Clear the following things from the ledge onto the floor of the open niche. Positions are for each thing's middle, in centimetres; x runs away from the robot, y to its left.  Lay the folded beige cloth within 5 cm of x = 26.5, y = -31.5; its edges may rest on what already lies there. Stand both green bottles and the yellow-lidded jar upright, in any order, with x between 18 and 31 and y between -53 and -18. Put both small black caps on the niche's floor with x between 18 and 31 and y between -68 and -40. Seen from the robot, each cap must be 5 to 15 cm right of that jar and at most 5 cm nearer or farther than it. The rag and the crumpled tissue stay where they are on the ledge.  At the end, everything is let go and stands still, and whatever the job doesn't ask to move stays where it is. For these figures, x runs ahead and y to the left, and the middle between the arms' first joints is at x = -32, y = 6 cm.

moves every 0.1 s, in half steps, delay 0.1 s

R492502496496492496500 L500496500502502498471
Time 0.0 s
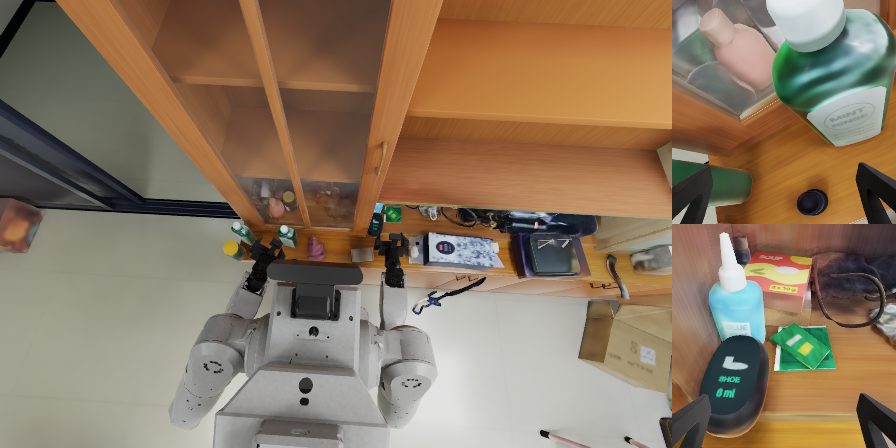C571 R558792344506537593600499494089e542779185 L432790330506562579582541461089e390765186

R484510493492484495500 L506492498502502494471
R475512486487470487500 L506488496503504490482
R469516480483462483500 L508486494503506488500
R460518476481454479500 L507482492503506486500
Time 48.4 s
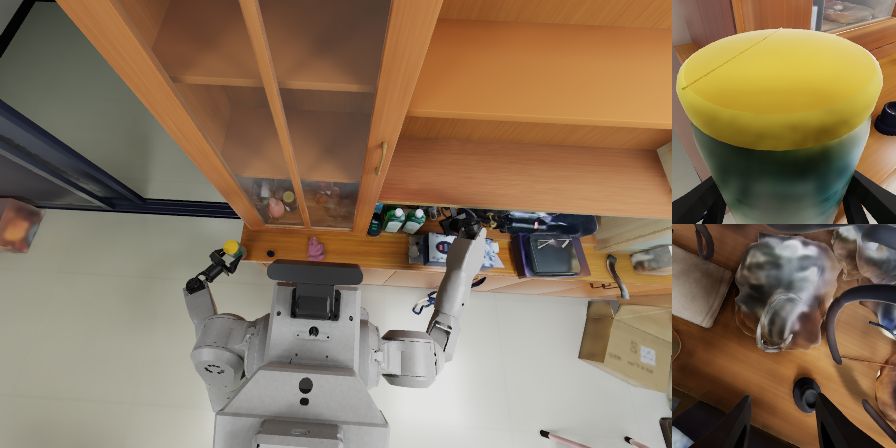C571 R619795359486582556593491536039e584780233 L389813328560526576579500438067e413779196

R480480443510500503500
R469496416502494500500
R458498400500492498500e459510414
R426502406496484496526e455506415
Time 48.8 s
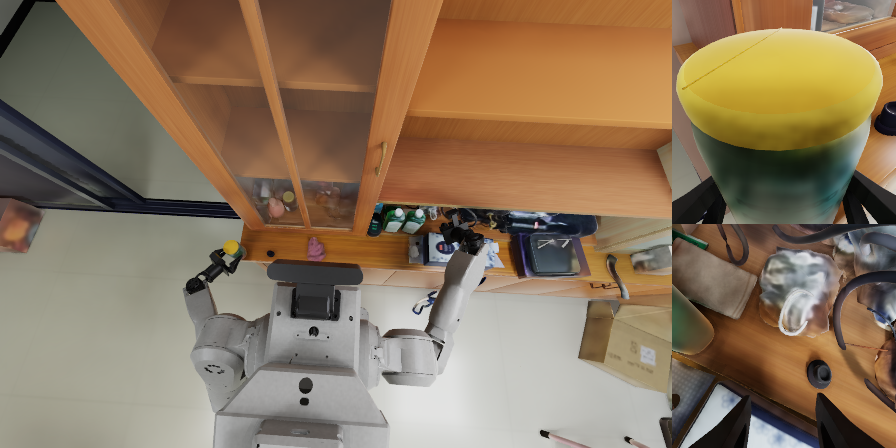C571 R615790345484579560592489538039e577782222 L389813328560526576579500438067e413779196

R399508424494478496526
R369508448494468496516
R365506460494466492500
R362506470493464490500
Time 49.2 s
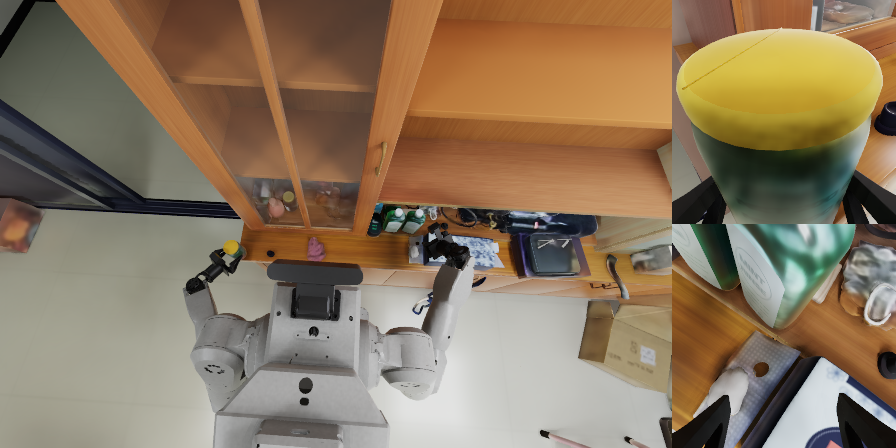C571 R591791334476581553583489555065e572782209 L389813328560526576579500438067e413779196

R362504474495464490500
R366502478495464490500
R364504478493464490500
R365504482493464490500
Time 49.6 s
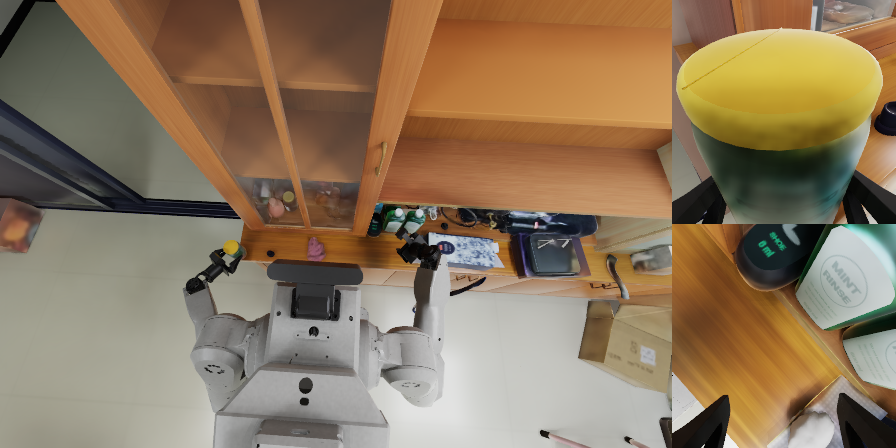C571 R562793330469585542565487574065e573781205 L389813328560526576579500438067e413779196

R367502486495466490500
R367500490495466490500
R367498494497466490500
R370498500497466490500
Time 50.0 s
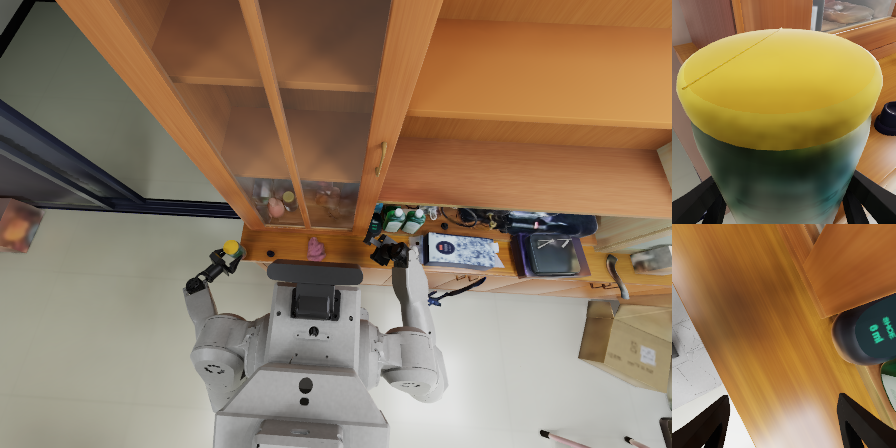C571 R534795326465589530544487589065e576781211 L389813328560526576579500438067e413779196

R370498502497466490500
R368498506498466492500
R370502510498466492500
R369502514498468492500
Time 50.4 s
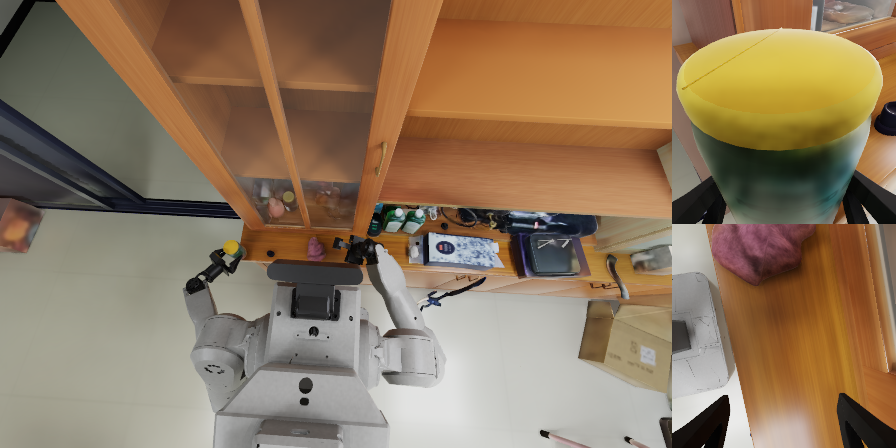C571 R507796324465592518520488597065e574783226 L389813328560526576579500438067e413779196

R363500514498468492500
R359500517498466492500
R355500519498466492500
R355502521498466492500
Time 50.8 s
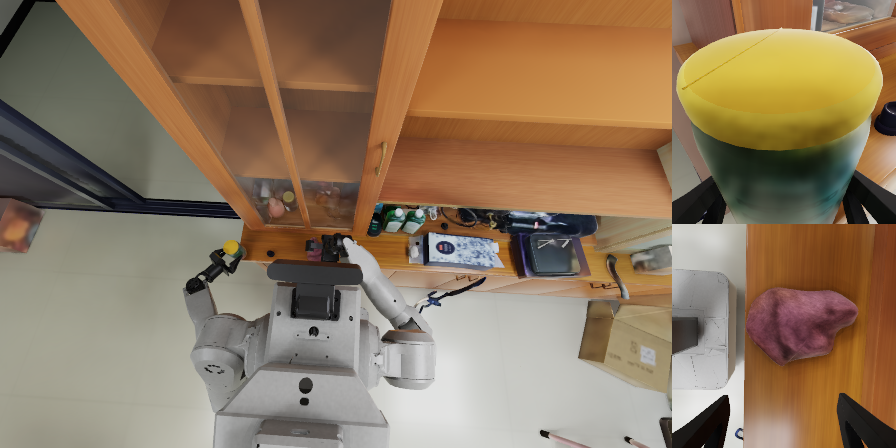C571 R480798324468594507497492600065e564785244 L389813328560526576579500438067e413779196

R351502521498466492500
R355502523496466492500
R357502523496466492500e402474606
R363502524498468492500
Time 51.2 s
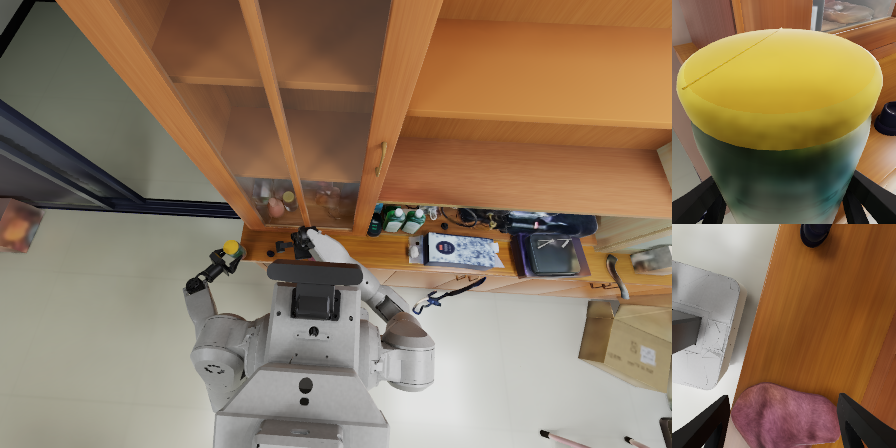C571 R452801327473596496473497596065e545783263 L389813328560526576579500438067e413779196

R369500524498470494500
R393510517498476496500e428464575
R416520507498482496500e456466565
R458532507500490494500
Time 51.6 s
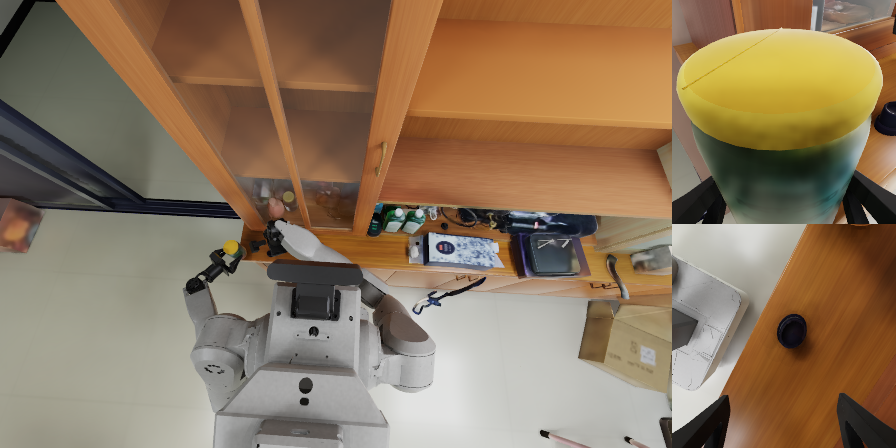C571 R428803326477597488455500589065e531778276 L389813328560526576579500438067e413779196

R483538519
R492528502e505494512
R498516492e511496511
hold
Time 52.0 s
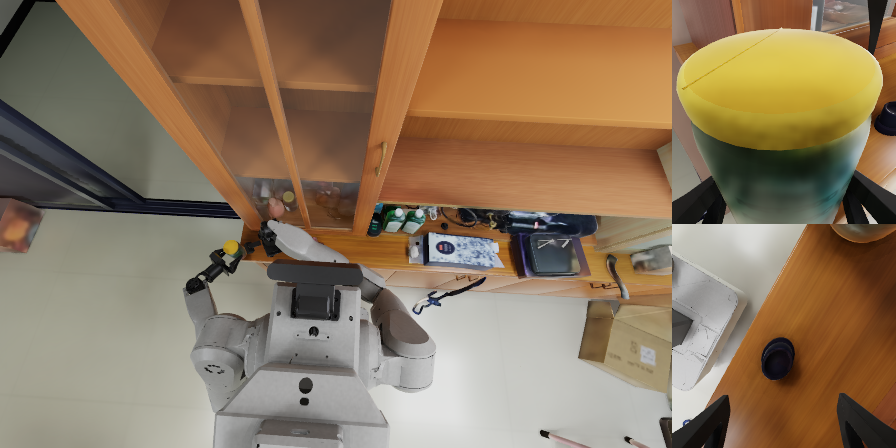C571 R425809327478597487454501589065e529776279 L389813328560526576579500438067e413779196

R505496514
R502498506
hold
hold
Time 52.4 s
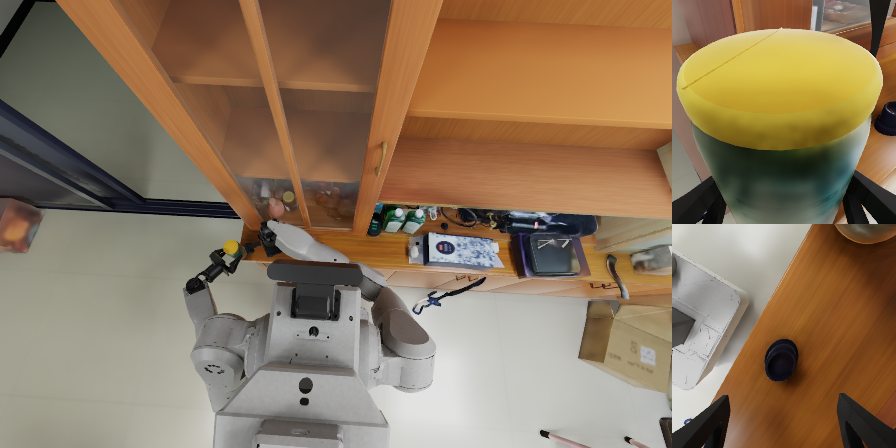C571 R426808329478597489455501589065e529776280 L389813328560526576579500438067e413779196

hold
R498516498
R494534494
R489544489
R489552483e506500500
R491546483e510498507
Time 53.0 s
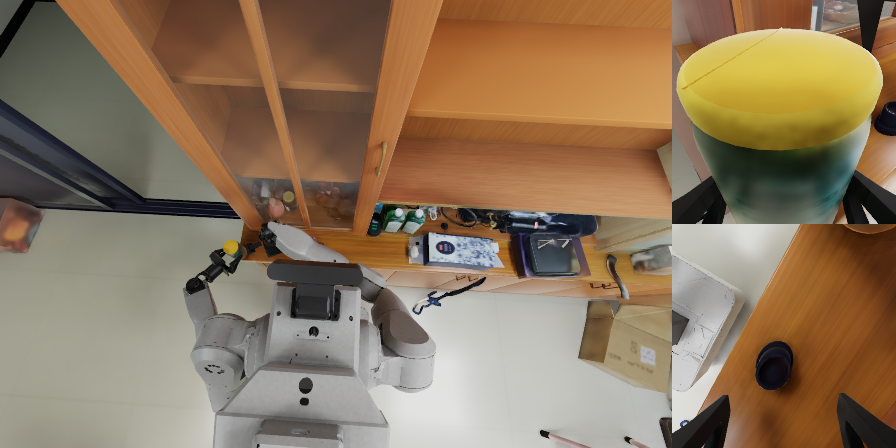C571 R425816328478597490456499590065e529776279 L389813328560526576579500438067e413779196

R496534494
R499520510
R496520502
R498512496500500500460e504498506
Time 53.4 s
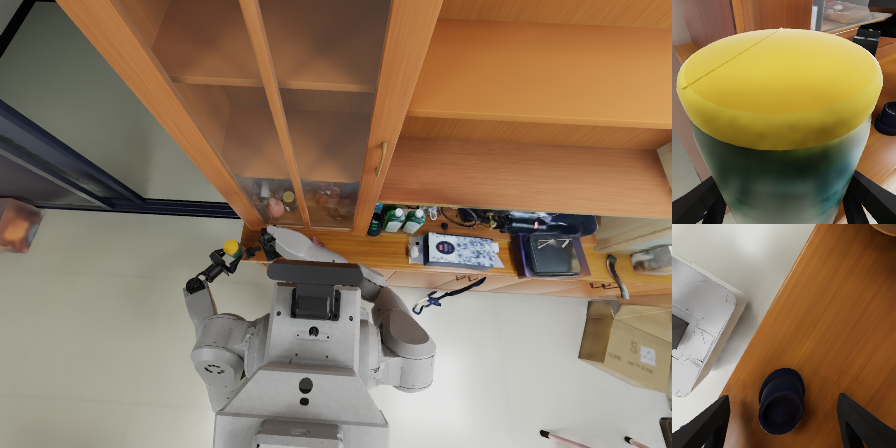C571 R424821328479597490456500590065e529776280 L389813328560526576579500438067e413779196

R498506496498500500460e506498508
R500502496498500500460
R500498504500500502477
R500498502500500500482
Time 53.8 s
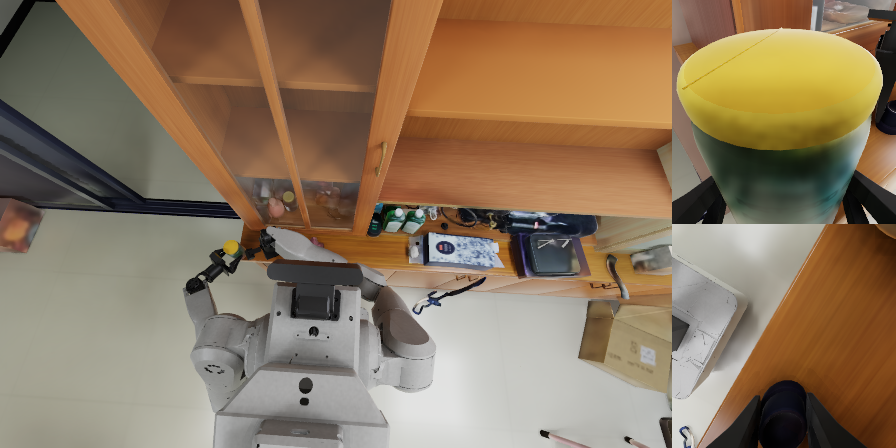C571 R423821327478597489455500589028e530776280 L389813328560526576579500438067e413779196

R500500498500500500482
R500500500500500500482
R500500500
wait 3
R500476500
R500450500
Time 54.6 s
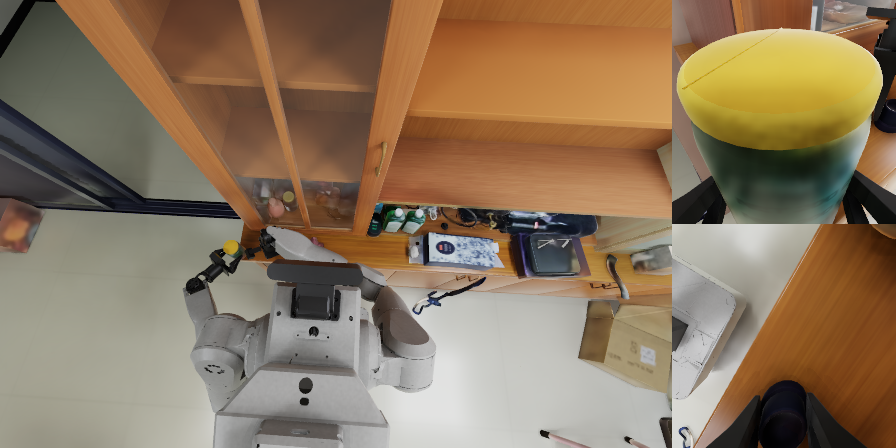C571 R424821326479597488456501590028e530776281 L389813328560526576579500438067e413779196

R512430503502502502490
R529426508504506504490
R567444512504516504490e577494517
R597464514504522504490e602500502
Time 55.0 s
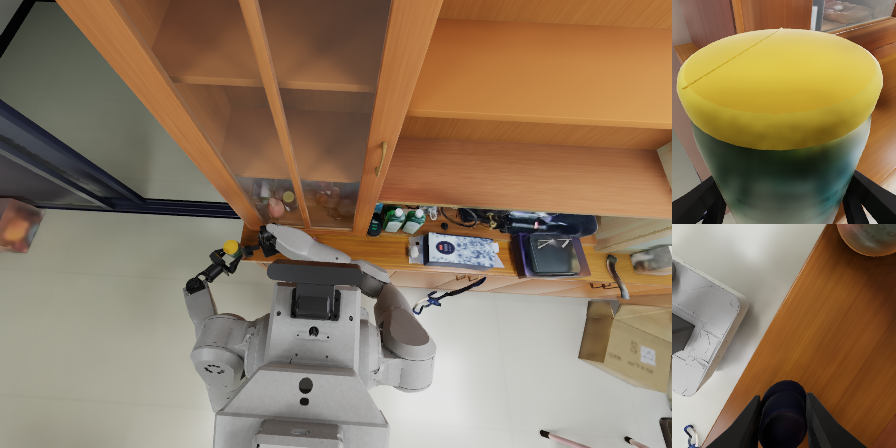C571 R427807326475596491460498591028e538775283 L389813328560526576579500438067e413779196

R631472516504528504490
R645472517504532506490
R651476507504532508490
R656478502504534508490e629510422
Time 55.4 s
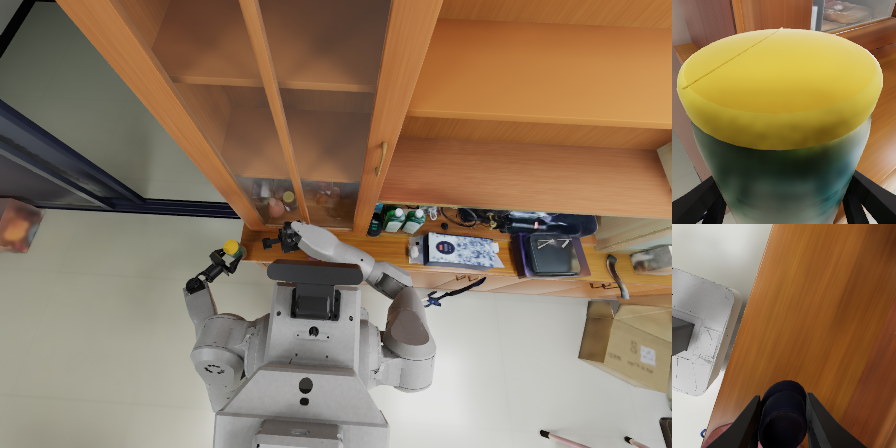C571 R451800331470595499478494597028e558776278 L389813328560526576579500438067e413779196

R664478500504536508490e627508408
R666480500504538508490e616506395
R666484496504536506490e601508382
R662490492502536506490e584506375
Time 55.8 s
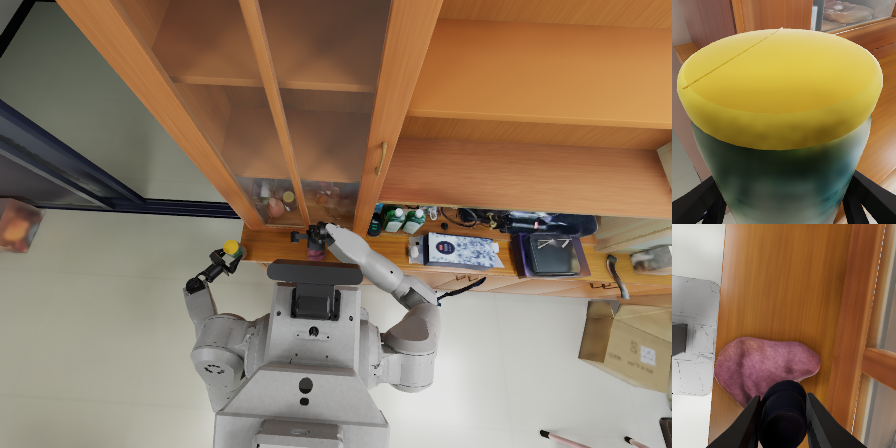C571 R480794334466593511501489599028e577777263 L389813328560526576579500438067e413779196

R660494492502536508490e572502367
R662496494503538510490e560500362
R670500494505540510490e549498355
R682502493505542510490e535498346
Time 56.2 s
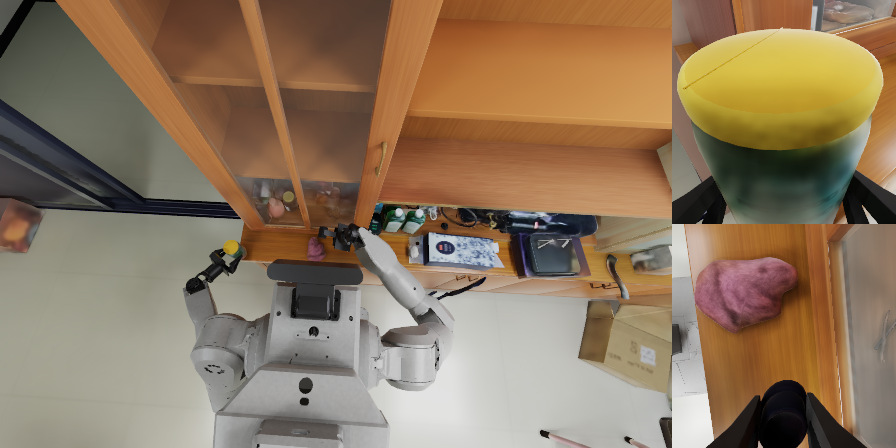C571 R504791336465591521522487597028e587777245 L389813328560526576579500438067e413779196

R694506492505546510490e516500341
R708508493505548512490e500500340
R720510493505552512490e482502343
R730512492507554512490e469504352
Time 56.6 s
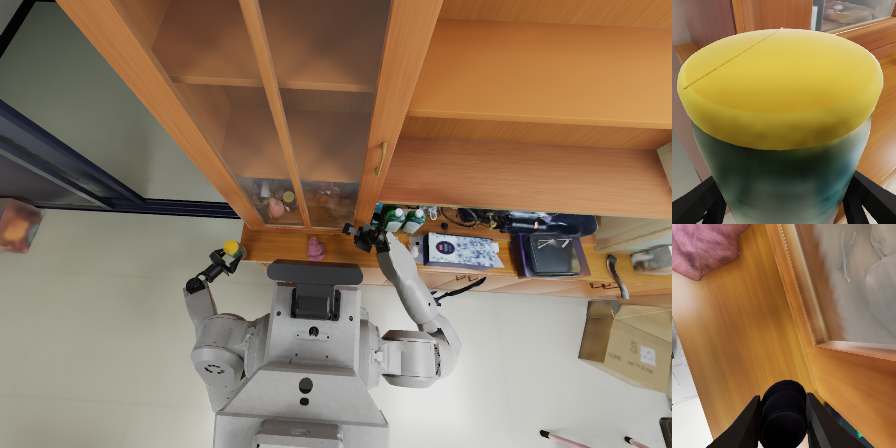C571 R528791337465589530541485590028e588778228 L389813328560526576579500438067e413779196

R734514490507556514490e456506366
R730516488505556514490e447508387
R722516486505556514490e445510415
R702518488505552514490e449512445
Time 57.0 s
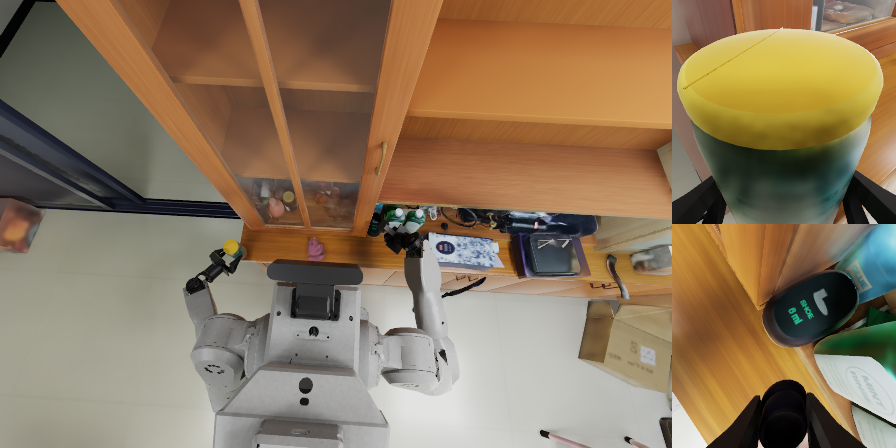C571 R564789339471584545566484573028e584779213 L389813328560526576579500438067e413779196

R670516490503544514490
R640514495503538512490
R625508508505534510490
R633502516506534508490
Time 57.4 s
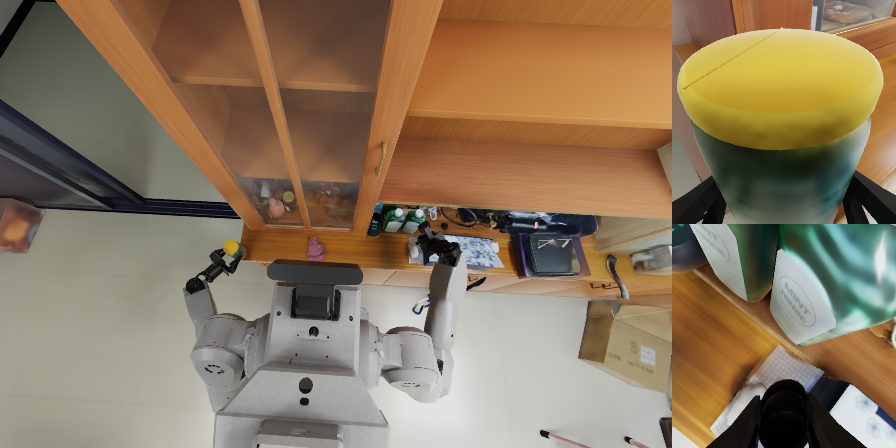C571 R597791337479581554586488550028e578780211 L389813328560526576579500438067e413779196

R608502537504526508490e488516561
R581504551504520506490e491514575
R541504580504510506490
R524504591
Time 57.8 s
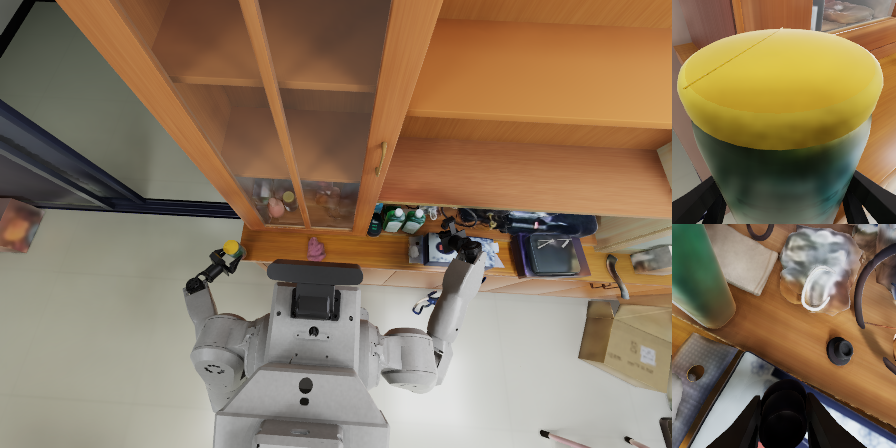C571 R615793346485579559593491536028e577782221 L389813328560526576579500438067e413779196

R513514583496500500490
R516520567490500497490
R516540537480500493490e522490557
R515556517469498492490e523488547
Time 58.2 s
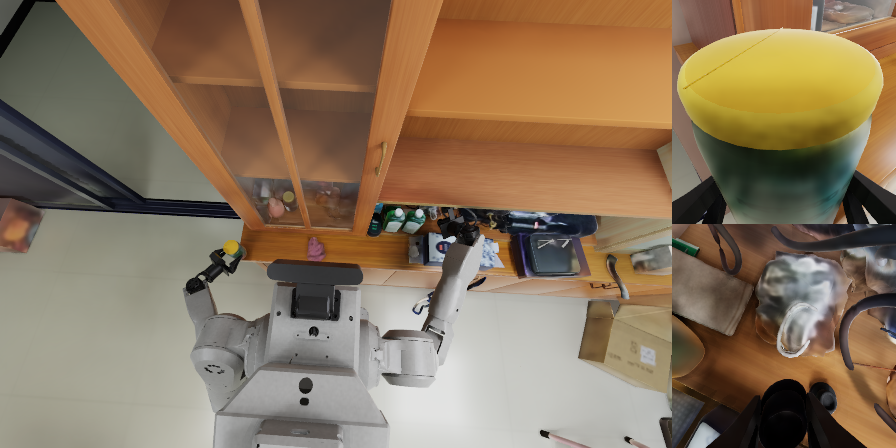C571 R617798359485584553592492538028e581781234 L389813328560526576579500438067e413779196

R508556507470494494490
R504550508472490494490
R512528503477484491490
R520508505483480489490
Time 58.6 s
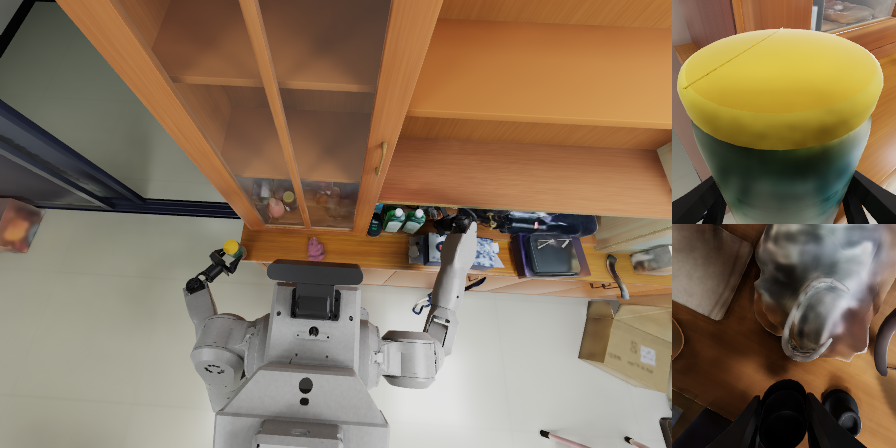C571 R615810359485593533589498546028e587778240 L389813328560526576579500438067e413779196

R516502505485478489490e540476526
R510504505485476489490e536476528
R506506508485476491490
R502510504484476493490
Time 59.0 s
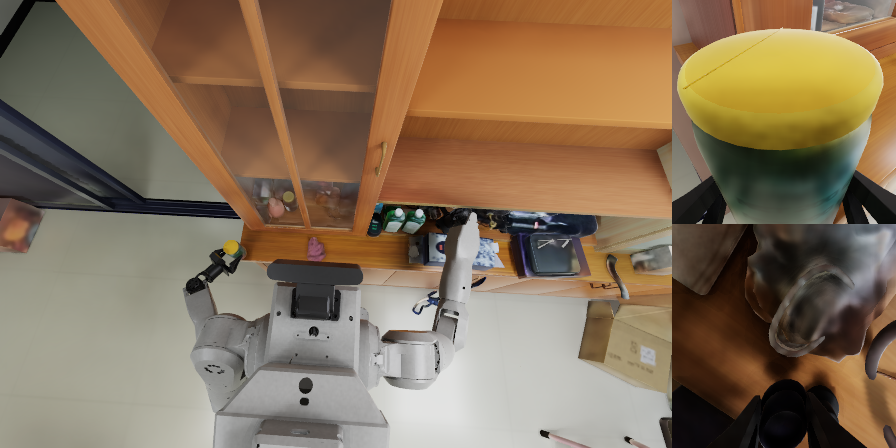C571 R616811360487597521579498561028e595773245 L389813328560526576579500438067e413779196

R508506504486480493490
R514502505490484493490
R512508505494490494490e531476508
R506516504e524482501
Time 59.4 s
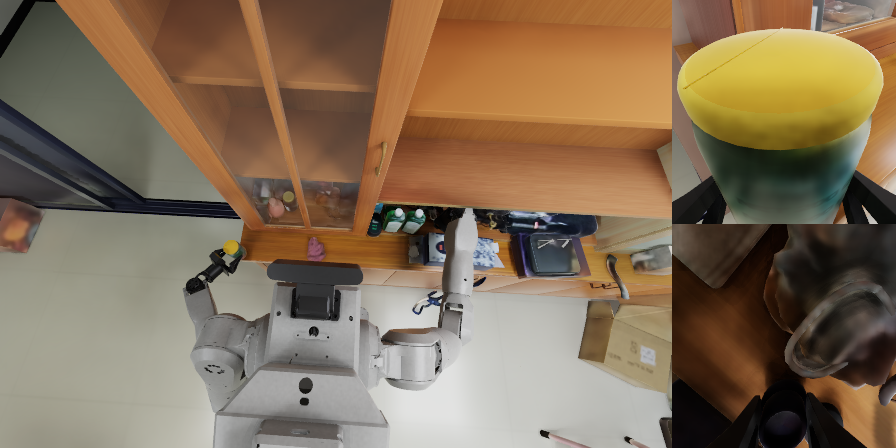C571 R616813361488599512571500570028e600769248 L389813328560526576579500438067e413779196

R506512500
R512502499
hold
hold
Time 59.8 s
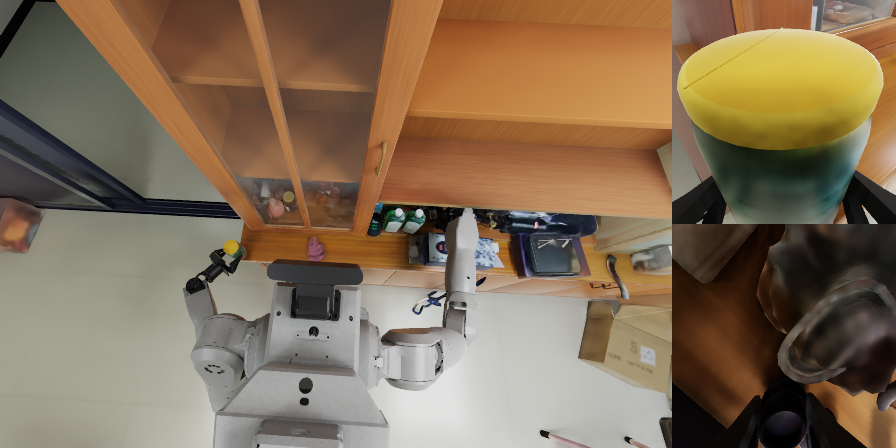C571 R617815361489599511571500571028e603768249 L389813328560526576579500438067e413779196

hold
R500500500500500500518 L500482500
R500500500500500500518 L500464500
R500500500500500500516 L510450501500504502490
L518444501
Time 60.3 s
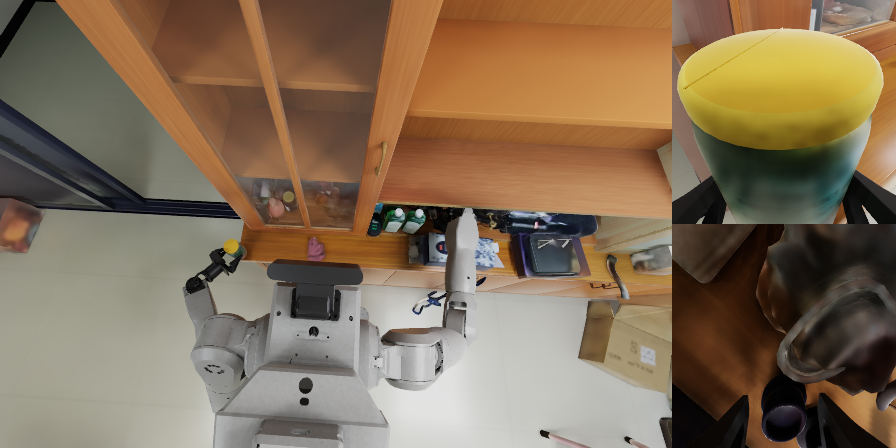C571 R617815361489599511571500571044e603767249 L390809328560527575578499438067e413778196

R500480500e524484495 L534458498502508500490
R500462500502502500500e534476492 L548470497502512500490
R508464498506508502500 L574480497502518500490
R514472499512516503500 L596484498502524500490
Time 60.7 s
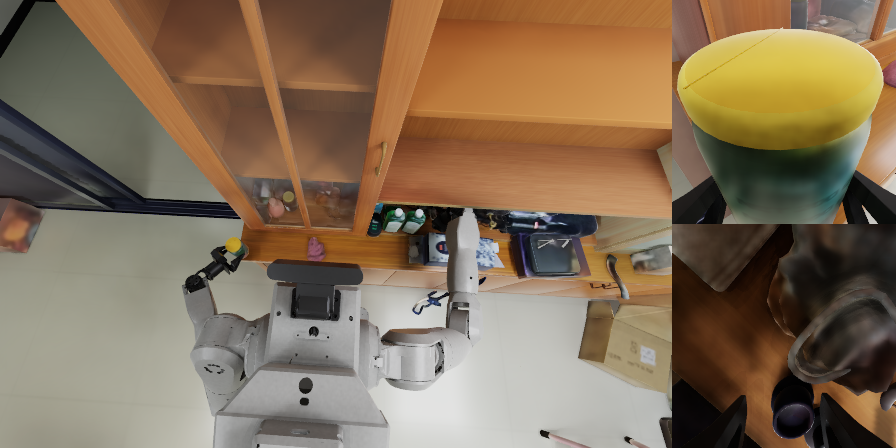C571 R618809361489598514573499569045e604767247 L398804328565527571574500433067e413778194

R505492492517528509500 L608484497502526500490e492494493
R493504486521536513500 L608482497500526500490e488494495
R483508483523534517500 L610480495500528500490
R483502487523532517500 L608480495502528502490
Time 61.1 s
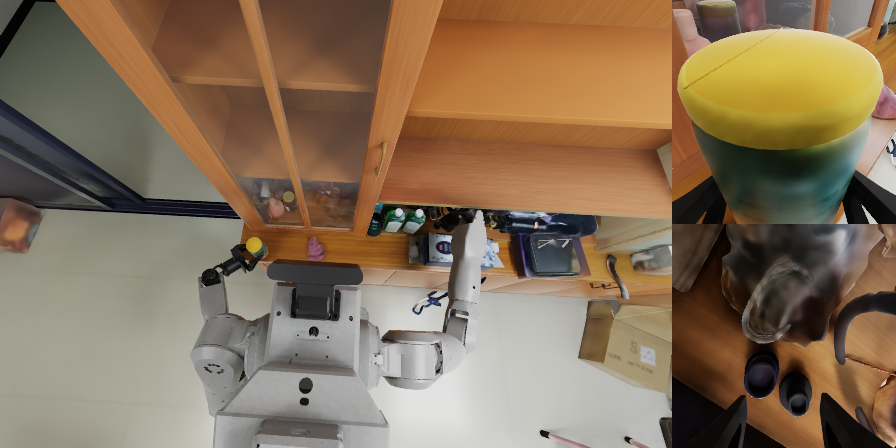C571 R622806361488594531587494549045e599771241 L422802326577527557560499420067e414777193

R483472489531522514500 L608480497502526502490
R483444491537512512500e410548473 L610478499502528500490
R483440483535502508500e420540477 L610478499502528500490
R481450481529500508500 L608480501502526500490
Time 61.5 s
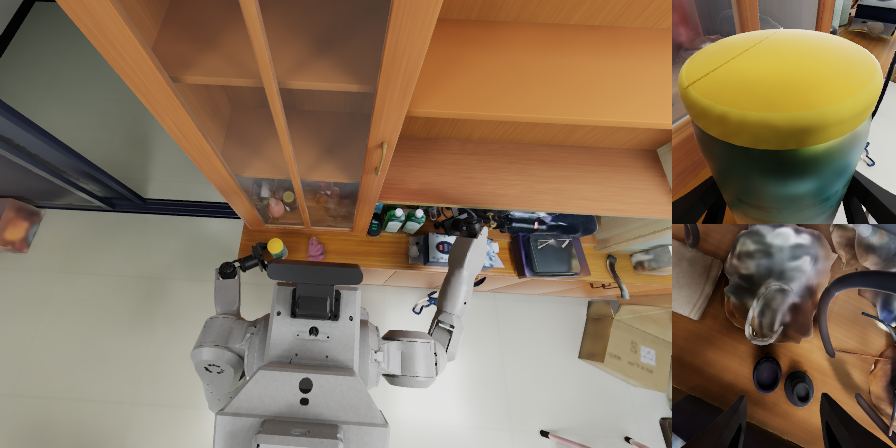C571 R622796359487584553593491537045e586779234 L444800325587527542544499410067e413778196

R475468451516498507500 L608478501504526500490e484510533
R475484423506498504500 L608478499504528500490e484512539
R458490402504492504540e457512414 L604480500502528502490
R438490400504486508540e448510411 L604478504502526500490
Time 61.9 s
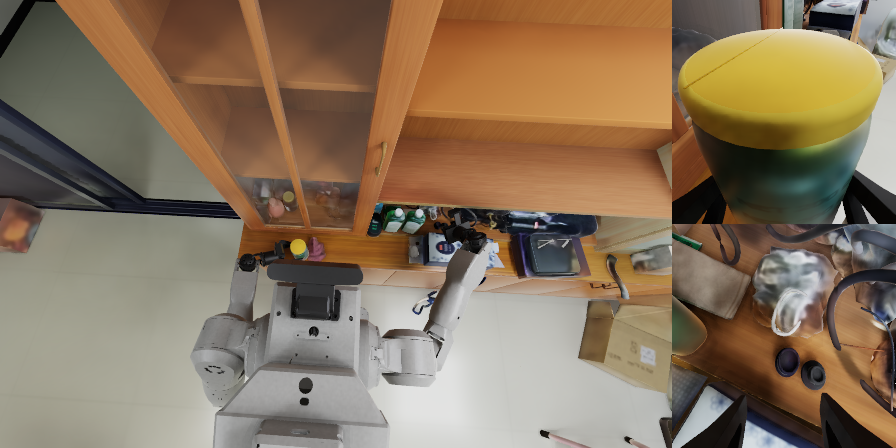C571 R618790347483578560592491538058e576783225 L467799324593527524525498403067e413781202

R395488420507474514532 L607478505504526500490
R368490438509466519512 L608480503502526500490
R359480457511462521500 L592482502502522500490
R356476467513460521500e481494449 L576482505502518498490e505514552
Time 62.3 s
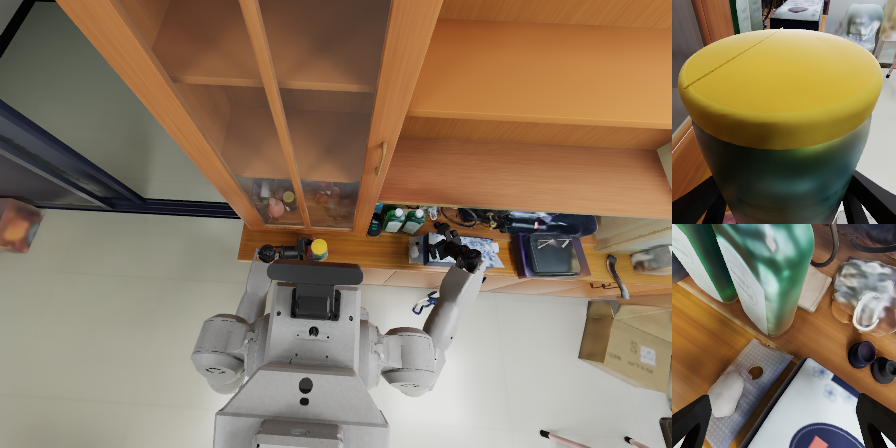C571 R596787334462571559583498555089e569784211 L488796323596527507508499400067e415784212

R350476473513458521500e495490450 L556486505502514498490e502508540
R356480467511458519500 L536490506502508500490
R364478466511460519500 L516494503
R358472471513458521500e502492472 L502494502
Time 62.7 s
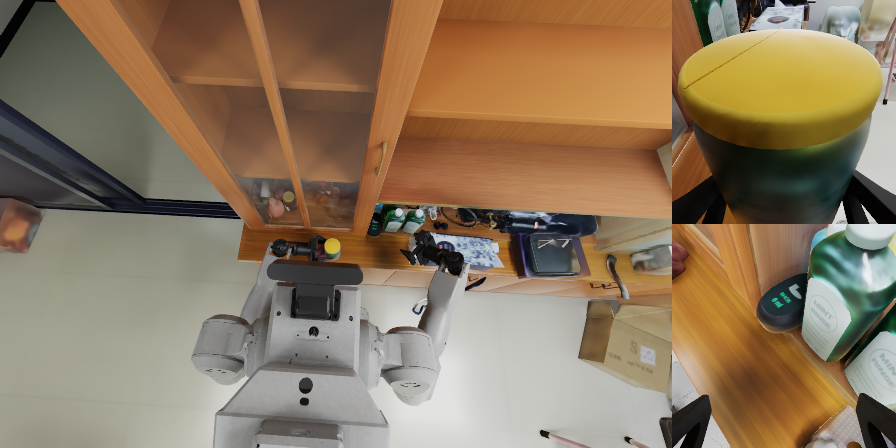C571 R567782329436558550564503577089e566783204 L497795324596527501501500400067e416786218

R350474471513458523500e514490473
R360478467513458519500
R370476470515460519500
R360472473513458521500e512500507
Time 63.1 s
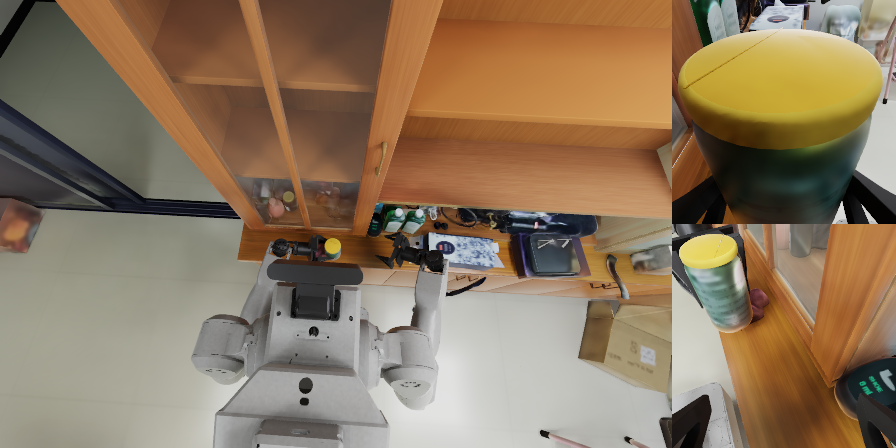C571 R537777323416543533538503592089e566782202 L497795324596527501501500400067e416786218

R373478482511468519500e521498511
R405488488511476509500
R440500502506488504500
R444504507504494502500
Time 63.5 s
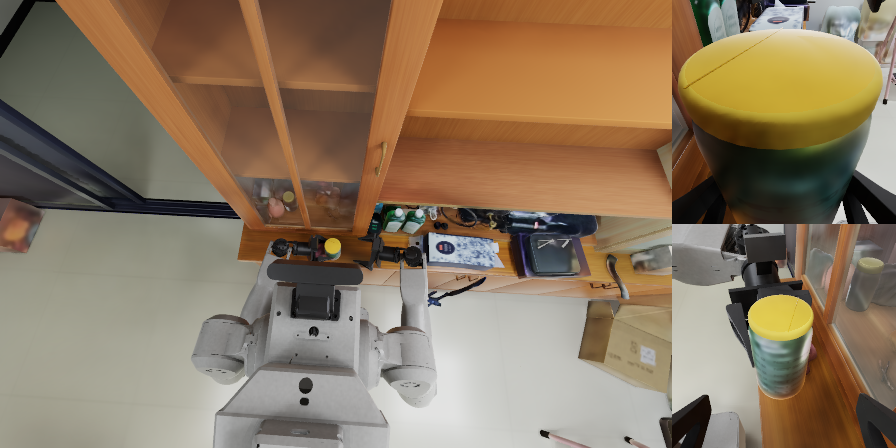C571 R516774320407532519520501598089e566782203 L497794324596527501501500400067e416786218

R468502508e506500508
R490500503e516496503
hold
hold
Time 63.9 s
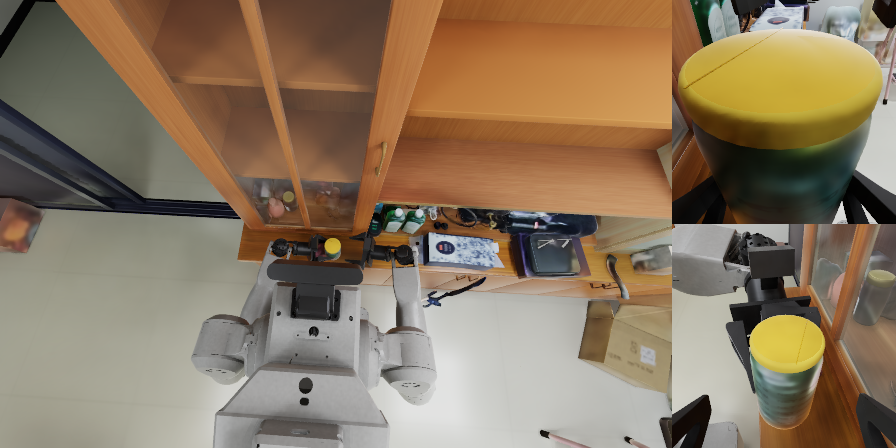C571 R512775321407531519520500598089e566783205 L497794324596526501501500400067e416786218

hold
R478508505
R457516513
R435522518
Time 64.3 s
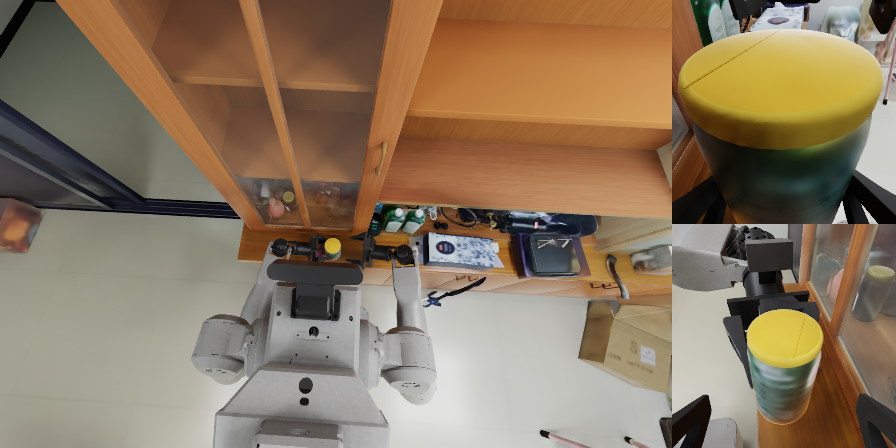C571 R508777322407532519520500598089e565783206 L497794324596526501501500400067e416786218

R429520518
R443516516
R459510511
R475506510
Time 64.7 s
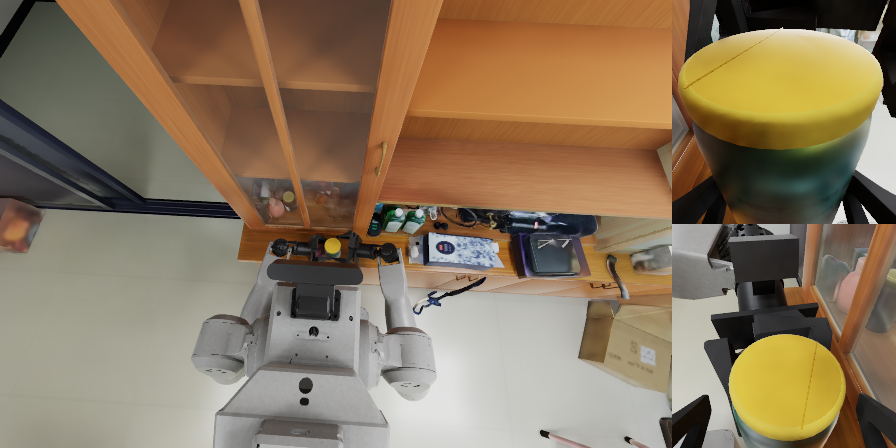C571 R496780324407531519520500598089e560785208 L497794324596526501501500400067e416786218

R478506507
R486502505500500502460
R494500502500500502460
R498498502500500500460e508500504
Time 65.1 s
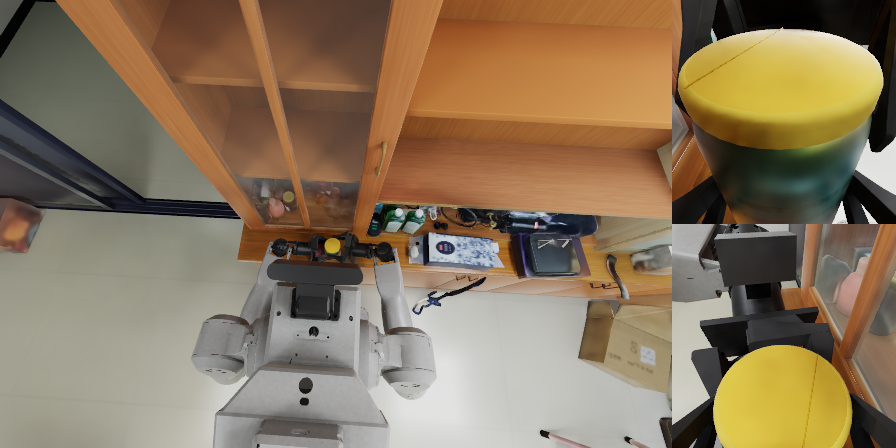C571 R494782325407531519520500598068e558785209 L497794324596526501501500400067e416786218

R500498502500500500460e510500503
R498498502500500500460
R500498502500500500460
hold
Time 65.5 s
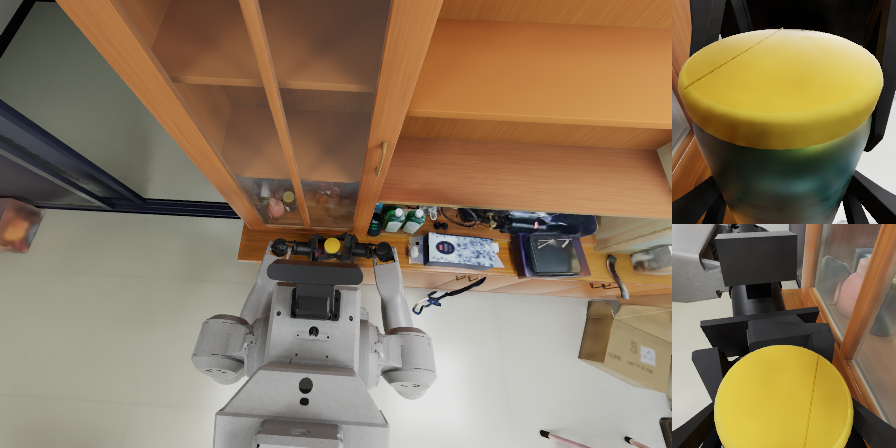C571 R494781325407531519520500598068e558785209 L497794324596526502502500400067e416786218

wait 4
L500502500500500500524
L500502500500500500524
L500502500500500500522
L498502500500500500505
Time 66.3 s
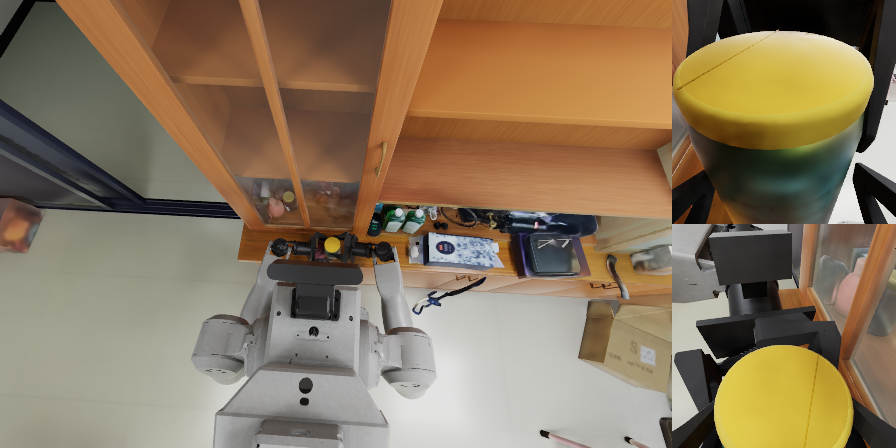C571 R494782326407531520521500598068e559785209 L497794324596526502502500400088e416786218

R524494497 L474494500
R550488495 L452488499
R591480488502504500490 L416482501
R615476479502508498490 L398478498
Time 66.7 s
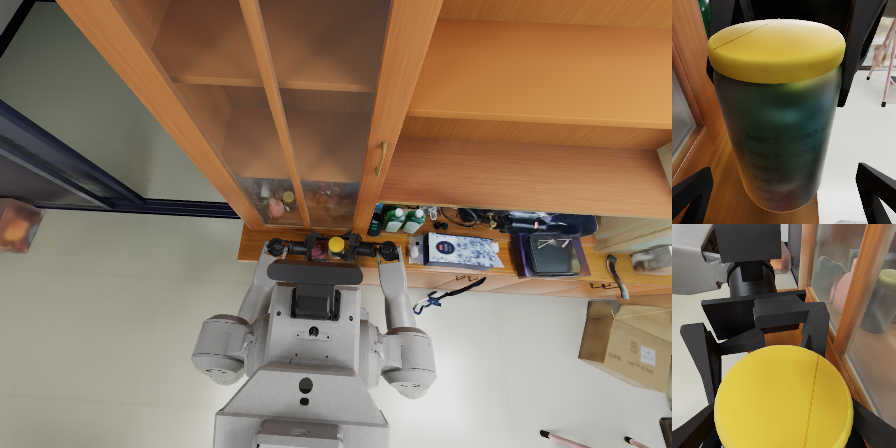C571 R503779326407530521522500598068e563784208 L489791324597525501501499400088e412785218

R630478464498508498490 L414482497
R632478460498506498490 L440490496e446486497
R634480462500506500490e573462449 L474496496e462490500
R634482462500506498490e579456449 L492498495
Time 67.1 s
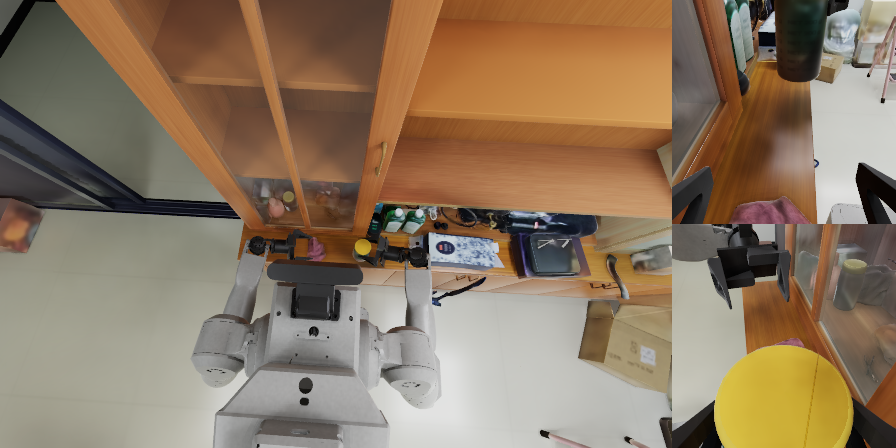C571 R530772320408530527528499596068e573779200 L475788324597525502502499400088e404783217

R636490458498506496490
R638492457496508498490
R634496458496508500490e565446448
R634500458498508500490e575436447
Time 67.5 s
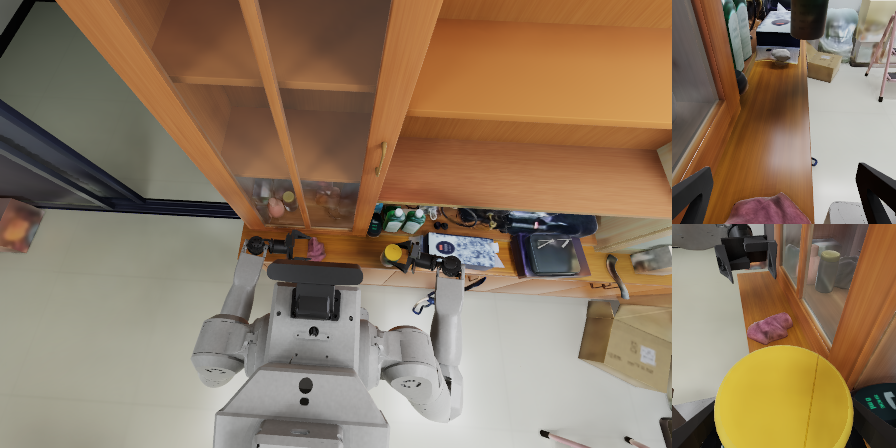C571 R557768314410529532533499594068e586771192 L474788324597526501502500400088e402782217

R639506473496508496490
R644506495496510496490 Le488496503
R618508535498508500490e576462527 Le486496503
R604508560500508500490e585460547
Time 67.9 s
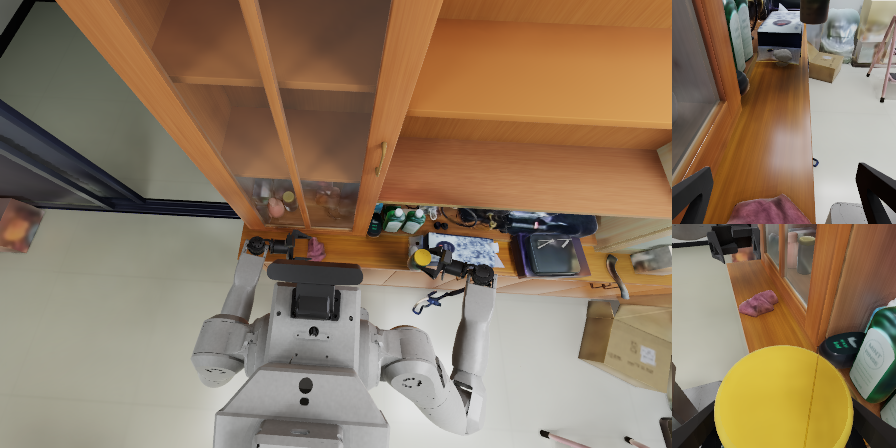C571 R584769312412530537539501592068e598763191 L475788324597526501502500400088e402782217

R592510599500506498490e593466582
R588504629502508496490
R571504646502508496490
R564504654504506498490e557486641
